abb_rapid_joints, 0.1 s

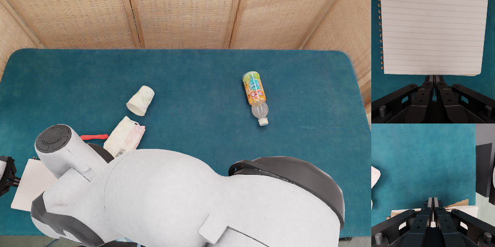R joints 40 27 23 -120 4 143 107, 233 276 75, -21 6 -98, -98 7 21, 2. L joints -16 -6 67 -161 10 154 90, 241 510 78, -2 -7 -100, -100 6 2, 1. Camera 169 -10 868, 36 2 -93, 8 -100 1
T_ROB_R: MoveAbsJ [40.1,26.9,22.6,-120.2,3.8,142.7,107.1], vmax, fine, tool0;
T_ROB_R: g_MoveTo 1.6;
T_ROB_L: MoveAbsJ [-16.0,-6.5,66.8,-161.1,9.6,154.2,90.4], vmax, fine, tool0;
T_ROB_L: g_MoveTo 1.4;

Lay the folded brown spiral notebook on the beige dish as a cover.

T_ROB_R: MoveAbsJ [40.8,28.5,23.3,-117.9,4.5,145.5,107.3], vmax, fine, tool0;
T_ROB_R: g_MoveTo 0.0;
T_ROB_L: MoveAbsJ [-19.0,-6.3,67.2,-164.2,6.2,156.3,91.3], vmax, fine, tool0;
T_ROB_L: g_MoveTo 0.3;
